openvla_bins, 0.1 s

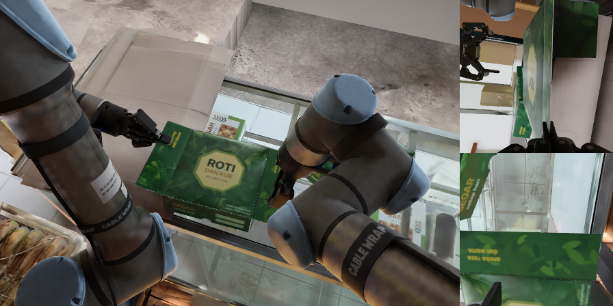R 98 65 737, -20 45 87, -27 83 -49, 88. L -158 -32 859, 93 36 3, -24 56 80, 2. Camera 811, 0 -52 -86

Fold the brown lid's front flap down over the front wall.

129 127 130 128 128 128 255 128 128 128 129 128 128 0
